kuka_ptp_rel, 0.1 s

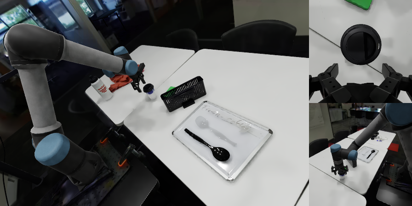R joints -170 -56 107 -140 -90 70, 552 235 110, 0 -1 -100, -87 -50 0, 85. Camera 196 -630 677, 31 72 -62, 66 -63 -40

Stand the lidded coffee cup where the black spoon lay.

PTP_REL {A1 -0.34, A2 0.48, A3 0.00, A4 -0.47, A5 0.00, A6 -0.34}
GRIP(84.6)
